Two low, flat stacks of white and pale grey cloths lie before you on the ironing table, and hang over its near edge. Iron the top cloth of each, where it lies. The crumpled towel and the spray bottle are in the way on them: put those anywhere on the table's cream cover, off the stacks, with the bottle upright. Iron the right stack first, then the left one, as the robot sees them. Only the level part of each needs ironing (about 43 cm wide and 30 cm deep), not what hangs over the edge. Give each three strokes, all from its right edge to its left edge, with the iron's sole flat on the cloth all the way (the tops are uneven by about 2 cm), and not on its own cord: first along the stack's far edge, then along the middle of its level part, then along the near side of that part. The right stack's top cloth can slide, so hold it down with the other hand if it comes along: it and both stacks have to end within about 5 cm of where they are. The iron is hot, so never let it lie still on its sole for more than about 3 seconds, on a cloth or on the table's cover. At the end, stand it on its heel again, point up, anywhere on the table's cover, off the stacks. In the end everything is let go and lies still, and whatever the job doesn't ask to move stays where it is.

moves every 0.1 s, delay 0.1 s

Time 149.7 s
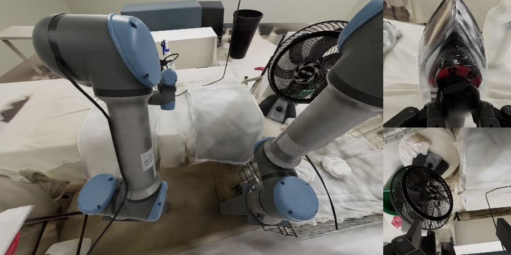C555 R640492328499588547400498500087 L452634441467555577591498541031

L525505493504504503490
L515504495502503502490
L506503497
hold
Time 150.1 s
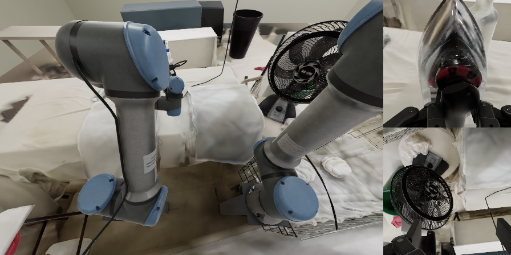C555 R640492328499588547400498500087 L461636439469550581593500536031

hold
hold
hold
hold
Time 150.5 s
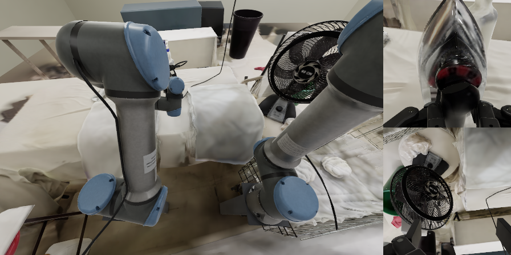C555 R640492328499588547400498500087 L461636439469550581593500536031

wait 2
L501505498502499500490
L502510495505499501490
L503511495505498501490
L503511495505499502490
L503511495505500502490
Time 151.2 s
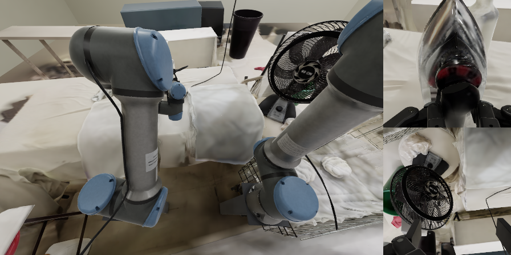C555 R640492328499588547400498500087 L461639438467546583593499537031

L503513494507501503490
L504513494507500503490
L504511494507500503490
L504508495507500503490
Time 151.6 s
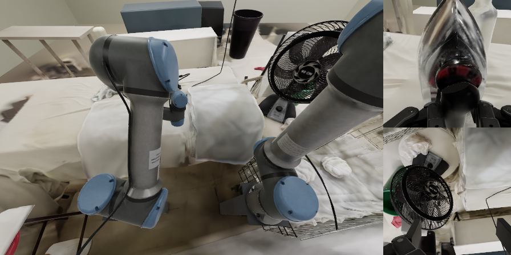C555 R640492328499588547400498500087 L462644436466538586593499537031

L502504497504500502514
L502502499502500501506
L501500500500500500522
L502499499500500500516
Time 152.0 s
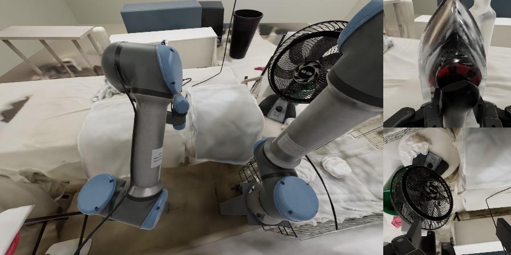C555 R640492328499588547400498500087 L463645435465532588593499537038

L502499497499500500529
L503498496499500500518
L506490487499500500517
L509483480
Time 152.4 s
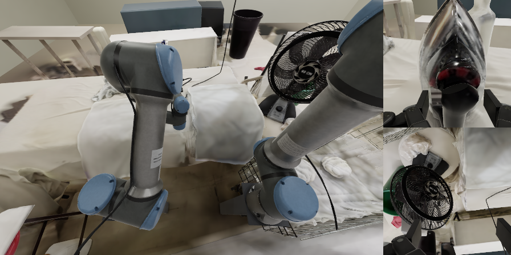C555 R640492328499588547400498500087 L463644434465533588593499538067

L513471470
L514466467
L515459465
L514457467
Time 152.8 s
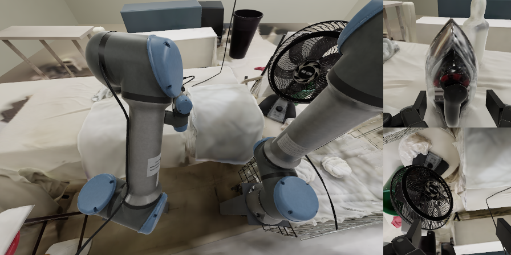C555 R640492328499588547400498500087 L467634423465533588593499538070

L512453472
L511452475
L506469486
L503488493
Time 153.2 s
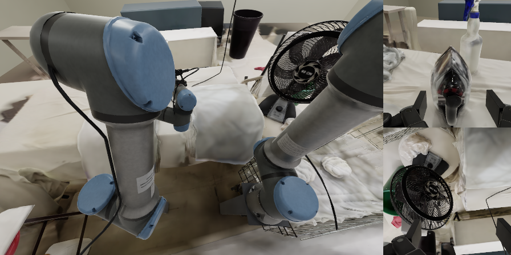C555 R640492328499588547400498500087 L471617414465533588593499538070

L501502500
L501502500
L501502500
L500502500
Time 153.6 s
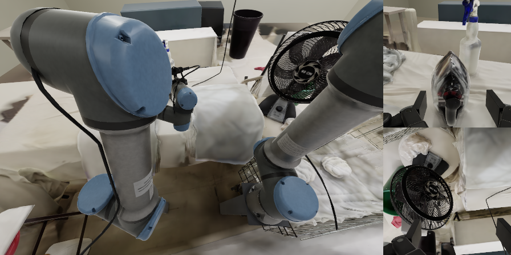C555 R640492328499588547400498500087 L471615413465533588593499538070

hold
hold
hold
hold
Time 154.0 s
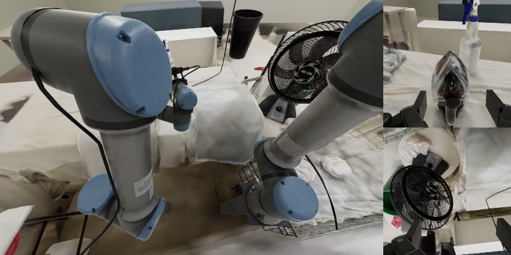C555 R640492328499588547400498500087 L471615413465533588593500538070

hold
hold
hold
hold
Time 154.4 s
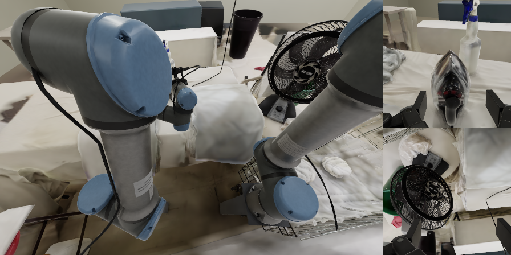C555 R640492328499588547400498500087 L472616413465533588593500538070

done
